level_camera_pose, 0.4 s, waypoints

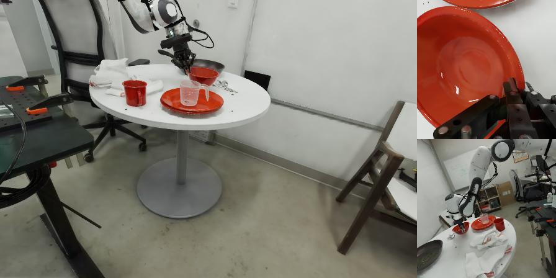R -72 265 1034, 36 93 -3, -93 36 10, 5. Camera 341, 6 52 85, 99 -11 0
R482566509536593497407536510005

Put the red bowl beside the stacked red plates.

R483566509537593496407537509000
